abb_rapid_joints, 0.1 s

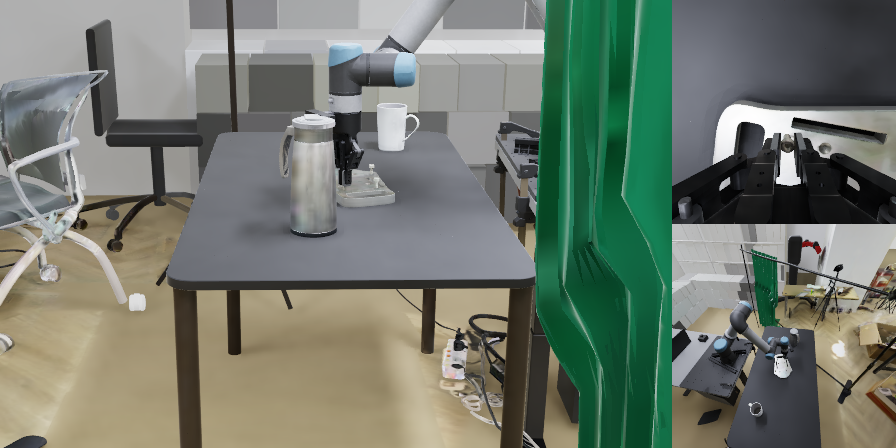R joints -176 -56 110 -144 -90 -32, 560 169 54, 0 0 -100, 58 -82 0, 12. Camera 418 2327 614, 7 -95 -30, -100 -8 1
MoveAbsJ [-176.5,-55.5,109.5,-143.7,-89.9,-31.8], vmax, fine, tool0;
g_MoveTo 11.7;

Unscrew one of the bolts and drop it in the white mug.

MoveAbsJ [-176.4,-55.8,109.5,-143.4,-90.1,-64.2], vmax, fine, tool0;
g_MoveTo 0.1;
